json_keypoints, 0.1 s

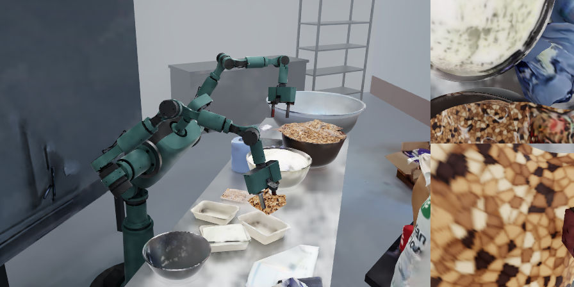R 755 -143 149, 27 -2 -96, -43 -90 -10, 57. L 625 506 305, 4 -28 -96, -89 42 -16, 86. Base. Camera 1084 -1464 876, -36 87 -34, 92 38 0
{"right": {"points": [722.0, -140.7, 264.0, 771.4, -108.7, 152.6, 738.0, -178.0, 144.6]}, "left": {"points": [619.9, 539.1, 420.2, 577.5, 527.8, 296.6, 672.1, 483.3, 313.6]}, "base": [0.0, 0.0, 0.000]}

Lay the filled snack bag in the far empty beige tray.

{"right": {"points": [728.8, -137.0, 227.9, 768.5, -134.0, 113.2, 751.3, -167.0, 112.4]}, "left": {"points": [619.6, 558.6, 421.5, 573.6, 555.7, 298.6, 672.2, 518.1, 308.3]}}
